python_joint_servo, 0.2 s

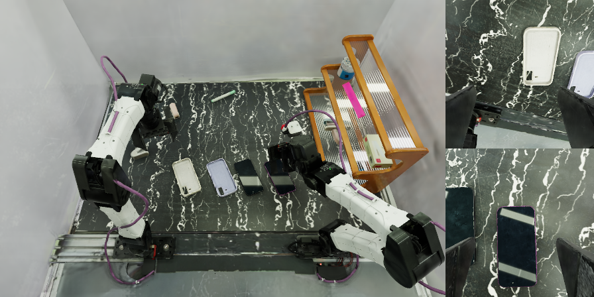R joints 29 61 35 -12 9 8, 277 -173 122, 75 24 -62, 30 -95 0, 91. L joints -9 98 94 -77 -6 -31, 311 256 182, 18 8 -98, 38 -93 0, 91. Camera -183 15 958, 51 3 -86, 0 -100 -3
right.servo_j([0.514, 1.070, 0.606, -0.216, 0.164, 0.148])
right.gripper.move(0.091)
left.servo_j([-0.164, 1.710, 1.644, -1.339, -0.106, -0.533])
left.gripper.move(0.091)

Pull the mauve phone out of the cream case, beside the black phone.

finish()
